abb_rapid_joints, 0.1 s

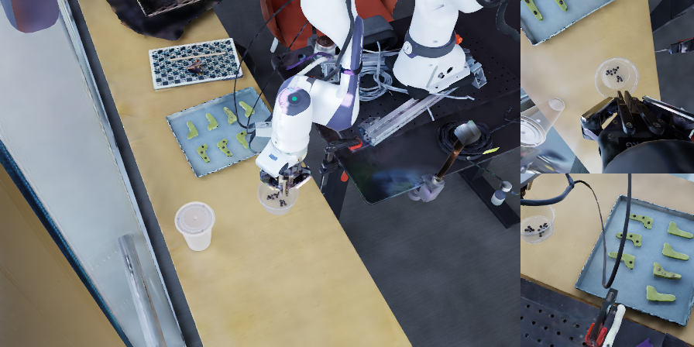R joints 1 39 16 -124 -34 162 -27, 506 192 93, 2 1 -100, -95 31 -2, 12. Camera 849 869 1241, -22 -54 -82, -93 38 0
MoveAbsJ [0.9,39.3,15.7,-124.4,-34.0,161.7,-26.7], vmax, fine, tool0;
g_MoveTo 11.6;

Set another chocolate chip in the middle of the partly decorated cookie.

MoveAbsJ [1.6,42.1,15.2,-121.8,-33.4,160.3,-26.4], vmax, fine, tool0;
g_MoveTo 12.1;
